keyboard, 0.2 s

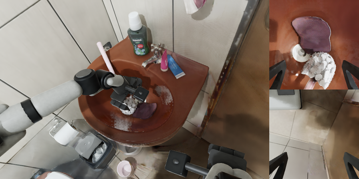R 95 477 22, 3 100 2, 38 -3 92, 89. L -127 601 328, 24 97 -6, -53 8 -84, 89. Camera 559, -17 83 52, 98 20 0

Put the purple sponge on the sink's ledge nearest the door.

-
